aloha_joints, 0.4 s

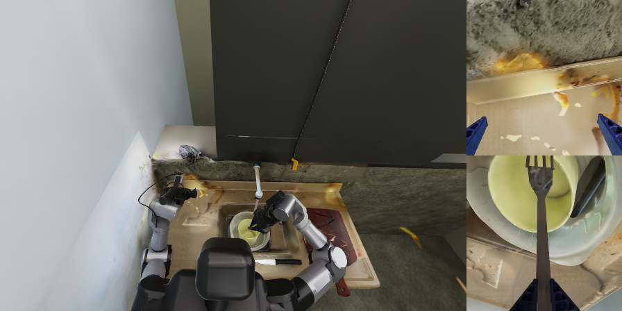R joints -50 -65 18 -114 -97 93 33, 339 -157 162, 5 37 -93, -94 -31 -17, 13. L joints -42 22 10 -120 20 99 83, 537 221 225, 81 -11 -57, -14 -99 -2, 103. Camera -48 -28 1138, 68 -2 -73, 1 -100 3
[-0.740, 0.381, 0.179, -2.102, 0.344, 1.736, 1.446, 1.00, -0.865, -1.142, 0.318, -1.992, -1.688, 1.624, 0.577, 0.12]

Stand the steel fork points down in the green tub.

[-0.740, 0.381, 0.179, -2.102, 0.344, 1.736, 1.446, 1.00, -1.006, -1.000, 0.430, -1.951, -1.685, 1.509, 0.895, 0.00]
